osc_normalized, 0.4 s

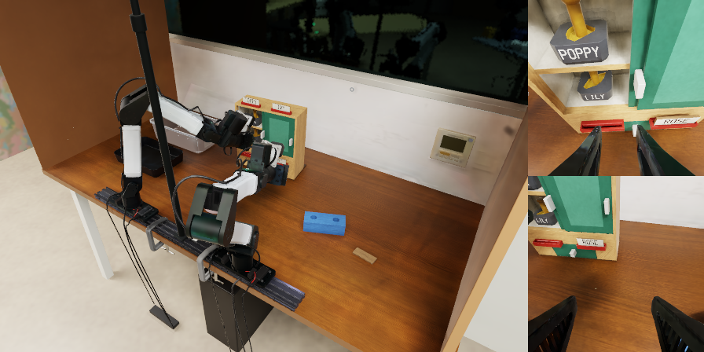R 294 -175 190, 88 19 -44, 21 -98 -1, 70. L 420 31 187, 89 9 -44, 8 -100 -5, 32. Camera -598 -742 901, 67 47 -57, 57 -82 -1

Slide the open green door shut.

[-0.017, -0.022, -0.004, 0.002, -0.002, 0.004, -0.50, 0.037, -0.082, -0.017, -0.032, -0.054, 0.007, 0.34]
